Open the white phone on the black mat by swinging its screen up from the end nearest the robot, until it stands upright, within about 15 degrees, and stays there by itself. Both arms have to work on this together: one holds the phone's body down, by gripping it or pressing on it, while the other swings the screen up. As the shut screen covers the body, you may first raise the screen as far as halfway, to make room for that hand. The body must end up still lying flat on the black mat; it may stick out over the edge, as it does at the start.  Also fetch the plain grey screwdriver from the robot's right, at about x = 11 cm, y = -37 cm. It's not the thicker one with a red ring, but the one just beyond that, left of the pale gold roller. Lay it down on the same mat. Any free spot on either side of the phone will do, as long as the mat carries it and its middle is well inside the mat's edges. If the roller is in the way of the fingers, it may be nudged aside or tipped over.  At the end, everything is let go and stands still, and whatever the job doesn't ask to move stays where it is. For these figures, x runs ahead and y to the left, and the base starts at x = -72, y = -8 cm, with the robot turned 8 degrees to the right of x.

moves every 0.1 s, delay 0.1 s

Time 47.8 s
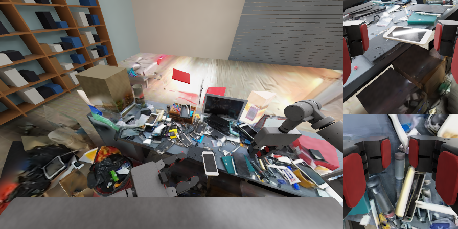C541 R644688354501600508600499497035e658593280 L524659320582533548543521412106e373636236 E500541

R499500495500500500510
R499501496500500500505
R500501497
R500501496
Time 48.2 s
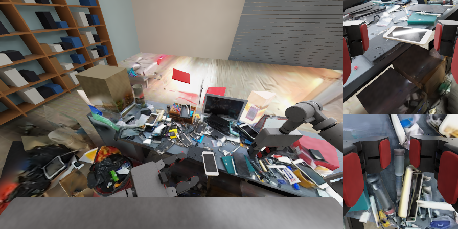C541 R644688352501600508600499498037e659594279 L525659320582533548543521412106e373636236 E500541

R500501496500501500506
R499501498500501500495
R500501499500502500495
R500501500500502500495
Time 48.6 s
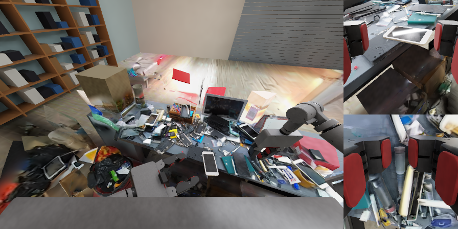C541 R644688352501600508600499497037e660594278 L525659320582533548543521412106e373636236 E500541

R500501500500502500495
R500502500500502500495
R500502500500502500495
R500502500500501500495
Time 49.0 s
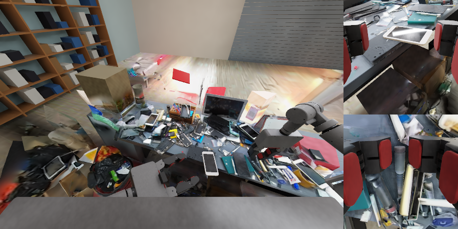C541 R644689351501600508600499495023e660594278 L525659320582533548543521412106e373636236 E500541

R500503500500501500495
R500502500500501500495
R500501500500500500496
hold
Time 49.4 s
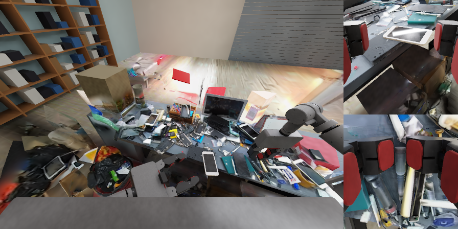C541 R645689351501600507600499494007e660594278 L525659320582533548543521412106e373636236 E500541

hold
R500500500500501500508
hold
hold
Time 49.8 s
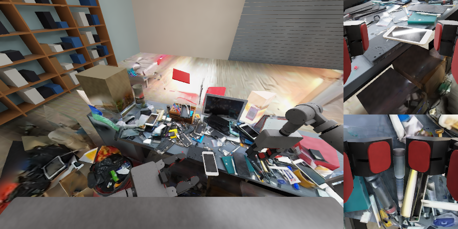C541 R645689351501600507600499494002e659594278 L525659320582533548543521412106e373636236 E500541

R500497502
R500494504
R500491505
R500490505
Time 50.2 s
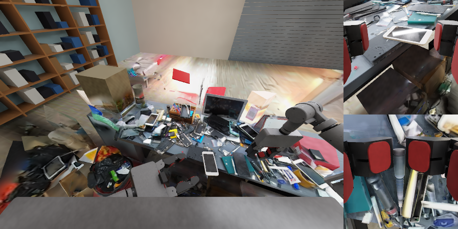C541 R644688352501600508600499493002e659594279 L525659320582533548543521412106e373636236 E500541

R500483505
R500476504
R500473504
R500473503
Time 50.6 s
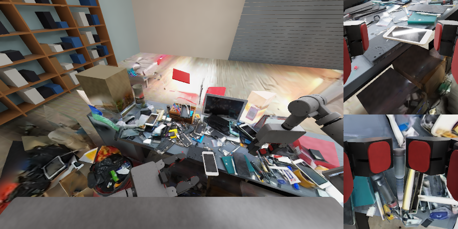C541 R645680354502600508600499493002e658591282 L525659320582533548543521412106e373636236 E500541

R500484502
R500495501e497501503
Re497503502
hold
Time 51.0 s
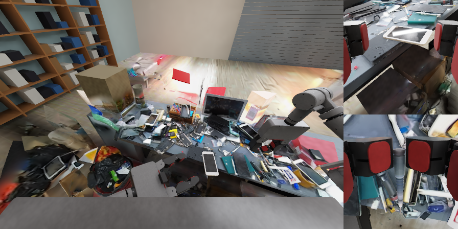C541 R644675355501600508600500493002e658588284 L525659320582533548543521412106e373636236 E500541

hold
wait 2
R494499501
R488498502
R486498502
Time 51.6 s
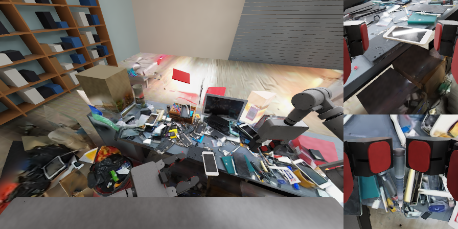C541 R643675355501600507600500494002e657589284 L525659320582533548543521412106e373636236 E500541

R486498502
R486498502
R486498502e489506508
R485498502e487508508
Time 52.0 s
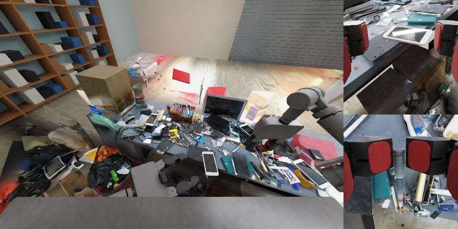C541 R637674355501600507600500494002e655589287 L525659320582533548543521412106e373636236 E500541

R487498502
R487498502
R487498502
R485498503
